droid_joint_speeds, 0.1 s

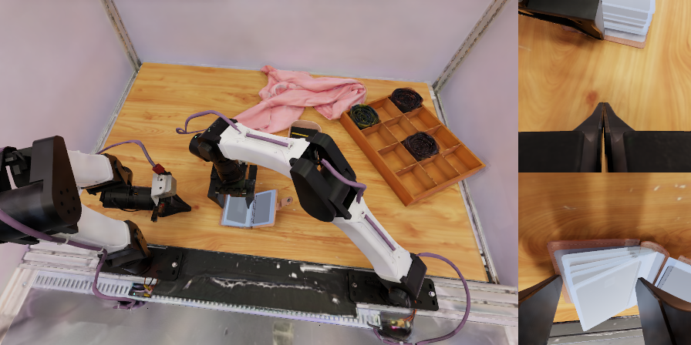R joints 62 143 123 -75 3 61, 185 97 16, -1 -10 -99, 2 -99 10, 71. L joints 23 82 21 -50 62 113, 149 221 35, 20 -88 -43, -97 -22 0, 0. Camera -116 -3 714, 50 5 -86, 11 -99 0

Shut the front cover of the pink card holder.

[0.00, 0.00, 0.01, -0.01, 0.00, 0.00, 0.22, 0.00, 0.00, 0.00, 0.00, 0.00, 0.00, 1.00]
